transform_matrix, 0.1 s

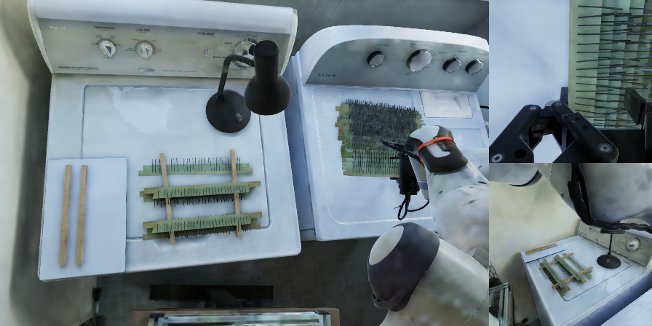R 532 -449 29, 21 0 -98, 98 4 21, 61. Camera 278 222 875, 26 -20 -95, 2 -98 21
matrix: -0.044 0.976 0.213 0.532 0.999 0.045 0.004 -0.449 -0.006 0.213 -0.977 0.029; gripper: 0.061

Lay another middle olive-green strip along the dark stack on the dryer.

matrix: -0.233 0.955 0.184 0.515 0.972 0.229 0.044 -0.414 0.000 0.189 -0.982 0.097; gripper: 0.062
